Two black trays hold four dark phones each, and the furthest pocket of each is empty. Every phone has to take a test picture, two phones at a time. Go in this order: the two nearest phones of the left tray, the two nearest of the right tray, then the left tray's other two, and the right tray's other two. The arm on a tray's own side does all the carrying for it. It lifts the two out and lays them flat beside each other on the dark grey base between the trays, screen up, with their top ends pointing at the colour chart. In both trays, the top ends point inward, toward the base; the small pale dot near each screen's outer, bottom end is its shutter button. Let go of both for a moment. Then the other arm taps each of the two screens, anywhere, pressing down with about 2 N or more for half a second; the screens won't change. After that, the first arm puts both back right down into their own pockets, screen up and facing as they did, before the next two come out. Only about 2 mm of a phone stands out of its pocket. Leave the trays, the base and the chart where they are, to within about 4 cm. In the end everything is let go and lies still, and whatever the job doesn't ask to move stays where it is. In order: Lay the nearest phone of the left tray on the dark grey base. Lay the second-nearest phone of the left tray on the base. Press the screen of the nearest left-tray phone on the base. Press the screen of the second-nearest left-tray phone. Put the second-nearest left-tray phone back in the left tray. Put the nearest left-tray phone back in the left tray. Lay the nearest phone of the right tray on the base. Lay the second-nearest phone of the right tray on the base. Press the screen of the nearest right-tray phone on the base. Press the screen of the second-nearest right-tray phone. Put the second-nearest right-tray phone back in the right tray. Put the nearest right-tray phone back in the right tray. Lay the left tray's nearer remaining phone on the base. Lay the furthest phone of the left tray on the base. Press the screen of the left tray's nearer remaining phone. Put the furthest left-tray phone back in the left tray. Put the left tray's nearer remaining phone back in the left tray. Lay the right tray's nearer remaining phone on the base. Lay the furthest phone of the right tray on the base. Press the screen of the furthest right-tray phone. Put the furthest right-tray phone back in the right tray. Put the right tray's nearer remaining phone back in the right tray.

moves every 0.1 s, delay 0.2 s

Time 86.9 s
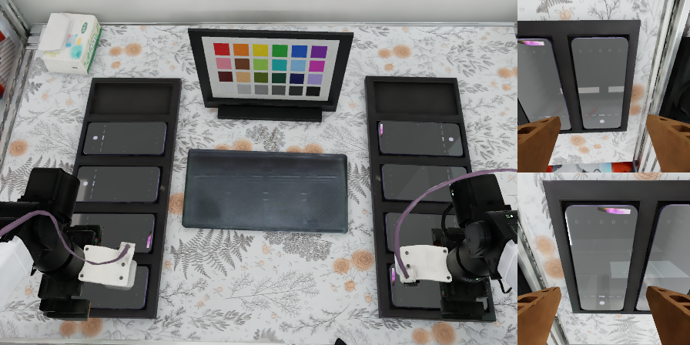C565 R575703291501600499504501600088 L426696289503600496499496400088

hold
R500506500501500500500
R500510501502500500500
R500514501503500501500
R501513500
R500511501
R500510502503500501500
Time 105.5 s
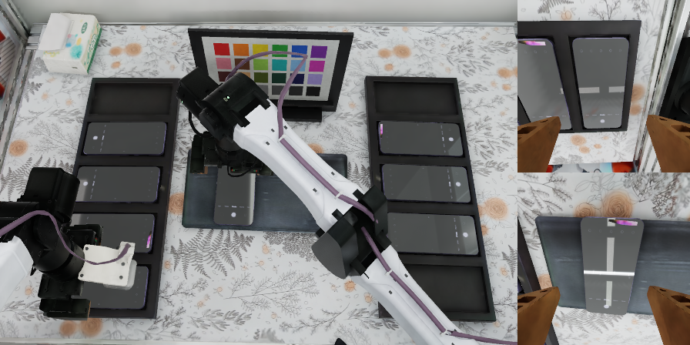C565 R485702341493600506600507499090 L426695289503600497499497400088

R506500493497500497500
R507502492496500497500
R508503492496500496500
R508503492496500496500
R518503488493501494500
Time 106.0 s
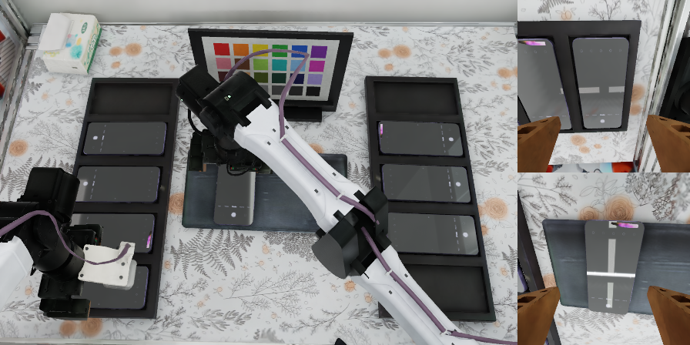C565 R484700341492599507600508499090 L426695289503600497499497400088

R529503484491502491500
R534500483492498492500
R530492491498494497500
R518486508507487507500
R514492516511480511500
R502500524513482513500
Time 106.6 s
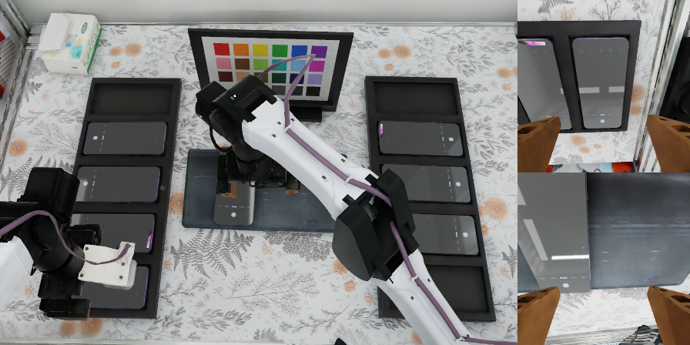C565 R502700328511598487599489503090 L426695289503600497499497400088

R501503529515480515500
R503504530516477515500
R501504528515481514500
R503501529516479514500
R506501530517477514500
